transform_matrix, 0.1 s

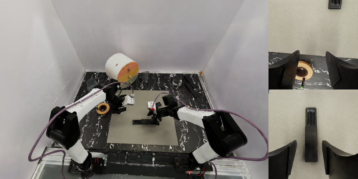R 260 -70 71, 2 87 -49, 100 -2 0, 56. L 314 125 113, 6 -42 -90, -100 -1 -6, 56. Camera -81 8 817, 62 2 -78, -1 -100 -3
right matrix: 0.006 1.000 0.020 0.260 0.494 -0.020 0.869 -0.070 0.870 0.005 -0.494 0.071; gripper: 0.056
left matrix: -0.018 -0.998 0.060 0.314 -0.906 -0.009 -0.422 0.125 0.422 -0.062 -0.904 0.113; gripper: 0.056

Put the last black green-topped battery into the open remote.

right matrix: -0.003 1.000 0.020 0.265 0.493 -0.016 0.870 -0.050 0.870 0.012 -0.493 0.060
left matrix: 0.002 -1.000 0.002 0.319 -0.978 -0.002 -0.208 0.183 0.208 -0.002 -0.978 0.100
